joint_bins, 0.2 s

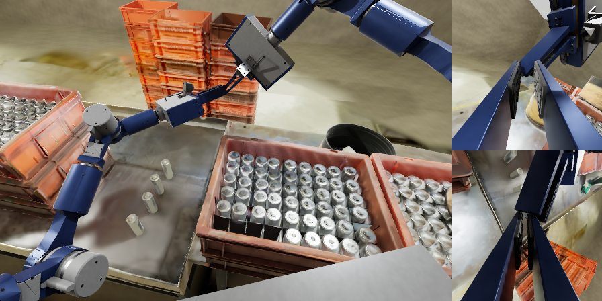R joints 10 75 7 -41 111 74 -116, 664 -130 409, 27 54 -80, 53 61 59, 4. L joints -127 -116 102 -69 -66 52 45, 658 -105 406, 32 -94 10, -89 -27 36, 14. Torso joints 548. Base. Head -12 46. Camera 118 -11 721, 69 -14 -71, -20 -98 1

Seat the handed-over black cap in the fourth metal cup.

128 128 128 128 128 128 128 14 128 128 128 128 128 128 128 28 128 128 128 128 128 128
